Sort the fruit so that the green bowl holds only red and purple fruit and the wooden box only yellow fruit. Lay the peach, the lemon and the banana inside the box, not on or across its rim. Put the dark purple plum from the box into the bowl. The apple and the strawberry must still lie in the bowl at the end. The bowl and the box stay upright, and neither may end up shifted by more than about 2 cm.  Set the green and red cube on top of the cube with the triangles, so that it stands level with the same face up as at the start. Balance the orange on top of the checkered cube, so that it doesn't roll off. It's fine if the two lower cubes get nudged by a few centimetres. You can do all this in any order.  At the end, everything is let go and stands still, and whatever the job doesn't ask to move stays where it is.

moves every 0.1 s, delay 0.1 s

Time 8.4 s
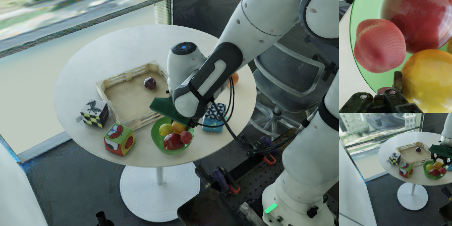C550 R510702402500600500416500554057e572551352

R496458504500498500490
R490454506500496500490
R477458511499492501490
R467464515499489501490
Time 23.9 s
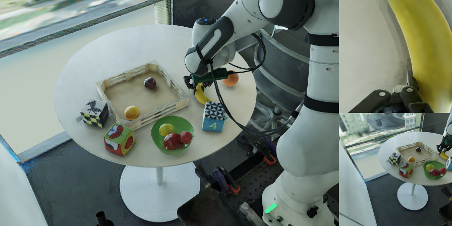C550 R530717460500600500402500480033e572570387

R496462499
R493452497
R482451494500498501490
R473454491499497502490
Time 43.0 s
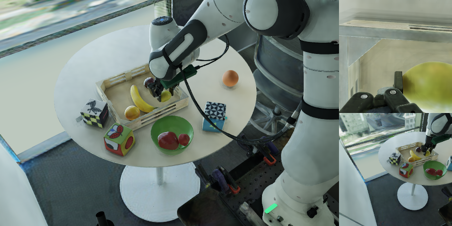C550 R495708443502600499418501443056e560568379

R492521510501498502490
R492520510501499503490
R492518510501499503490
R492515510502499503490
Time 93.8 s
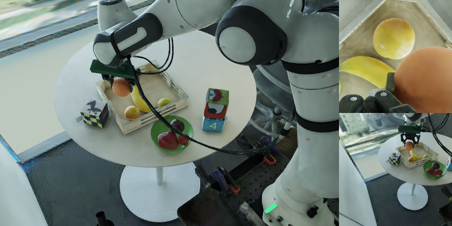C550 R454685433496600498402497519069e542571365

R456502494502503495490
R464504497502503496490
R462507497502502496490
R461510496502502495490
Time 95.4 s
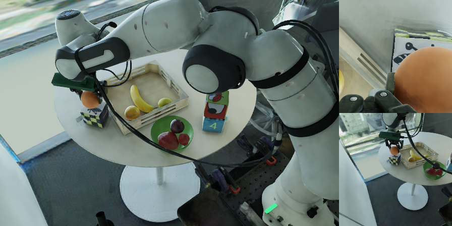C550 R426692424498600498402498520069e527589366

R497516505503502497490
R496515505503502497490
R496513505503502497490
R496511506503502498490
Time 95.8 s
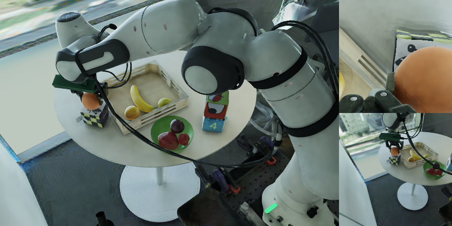C550 R427693424498600497402499520069e527589366

R496510505503502498490
R496509505503502498490
R496509505503502498490
R496509505503502498490
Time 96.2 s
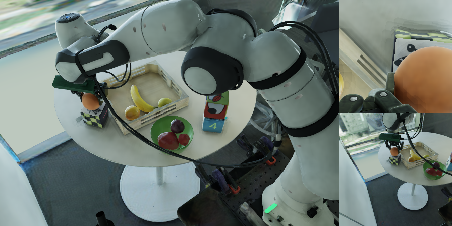C550 R427694424499600498402499520069e526590366

R497507503502501498490
R498504502
hold
R502499500
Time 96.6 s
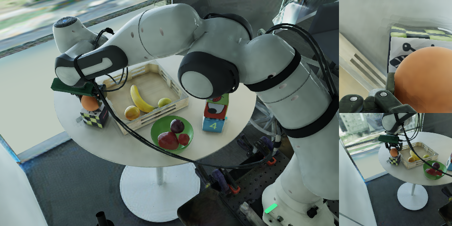C550 R425696425500600500402500521069e525593367

R503498499
R504499499
R503499499
R503499500
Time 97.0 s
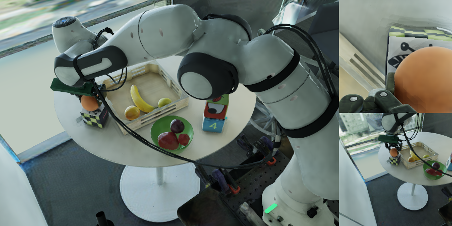C550 R425696425500600500402500521069e525593367

R503499500
R502499500
R502499500
R502499500
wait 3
R501499499
R501499498500500500519
R501499498500500500519
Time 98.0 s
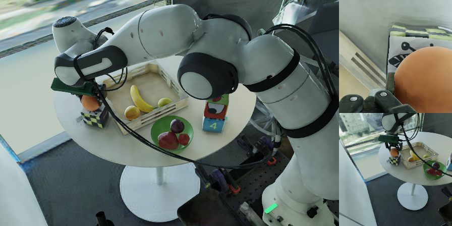C550 R426696425501600500402501521069e525593367

R501499499500500500519
R501499499500500500513
hold
hold
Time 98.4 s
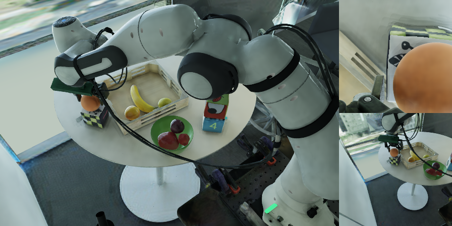C550 R425696425501600500402500521088e525593367

hold
hold
hold
hold
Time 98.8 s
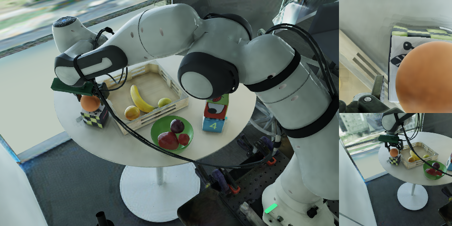C550 R426696425501600500402501521088e525593367

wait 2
R499497500
R499494500
R499484500
R500476500
R500460499
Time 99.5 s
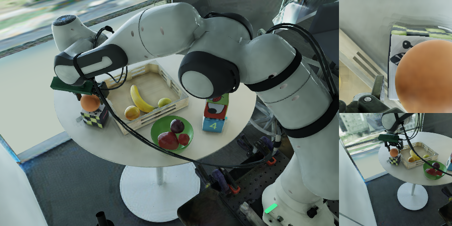C550 R426694425500600500402500521088e526592366

R500448499
R500441500
R499439500
R499452501
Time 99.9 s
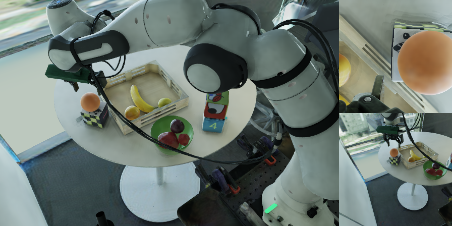C550 R426680424500600500402500521088e528587365

R498466502
R497484502
R496496503
R496502503
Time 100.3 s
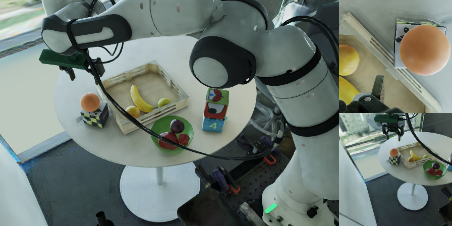C550 R427668424500600500402500521088e530583364

R496503504
R496503504
R495503504
R495503504
R495503504
R496502503
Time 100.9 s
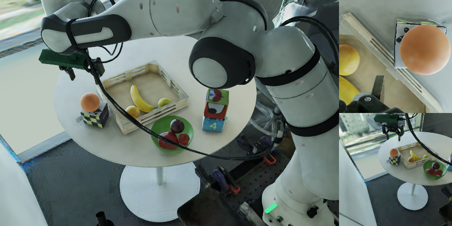C550 R426668424500600500402501521088e530583364

R498501502
hold
hold
hold
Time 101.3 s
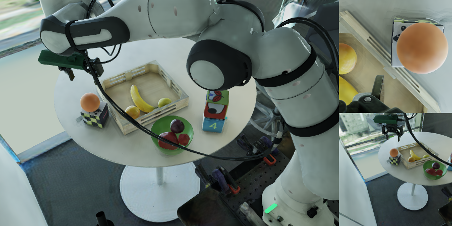C550 R425669425501600500402501521088e529585365

hold
hold
hold
hold
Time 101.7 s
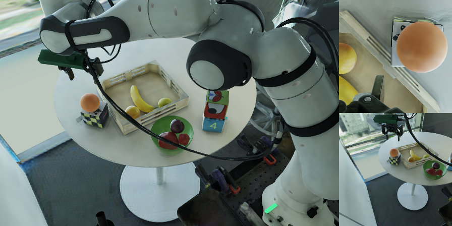C550 R425669425501600500402500521088e529585365

hold
hold
hold
hold
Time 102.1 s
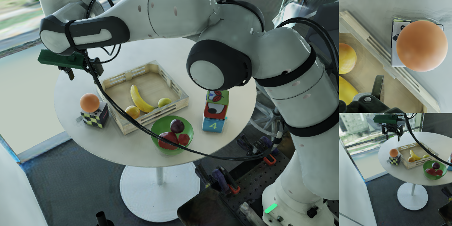C550 R425669425501600500402500521088e529585365

hold
hold
hold
hold
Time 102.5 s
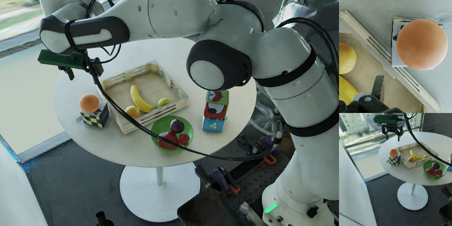C550 R425669425501600500402500521088e529585365

done
